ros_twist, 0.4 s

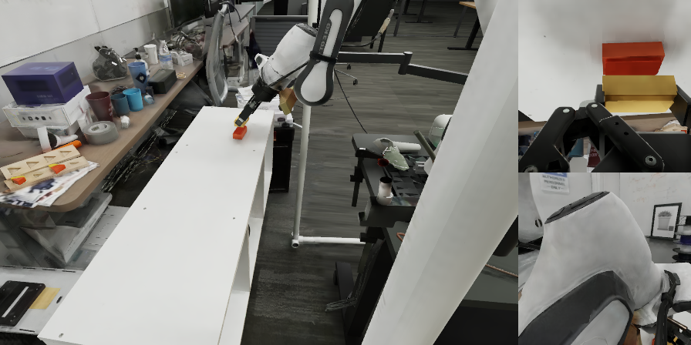R 591 -204 62, 56 -9 -82, 16 99 0, 64. Camera 417 652 497, 11 -79 -60, -99 -14 0

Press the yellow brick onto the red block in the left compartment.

twist: {linear: {x: -0.001, y: 0.000, z: -0.011}, angular: {x: 0.01, y: -0.01, z: 0.01}}
gripper: {position: 0.024}
